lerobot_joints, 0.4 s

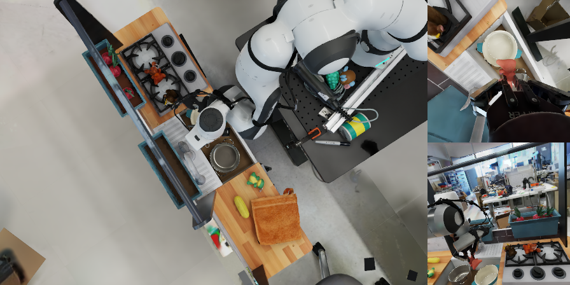R joints -21 54 14 -108 -25 162 -42, 591 -45 58, 3 5 -100, -79 61 0, 22. Camera 627 10 1473, -2 -1 -100, -84 55 1
{"j1.pos": -21.4, "j2.pos": 54.3, "j3.pos": 13.7, "j4.pos": -108.2, "j5.pos": -25.5, "j6.pos": 162.1, "j7.pos": -41.9, "grip.pos": 25}

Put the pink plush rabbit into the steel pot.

{"j1.pos": -13.0, "j2.pos": 56.3, "j3.pos": 11.0, "j4.pos": -107.2, "j5.pos": -22.6, "j6.pos": 165.4, "j7.pos": -30.4, "grip.pos": 0}
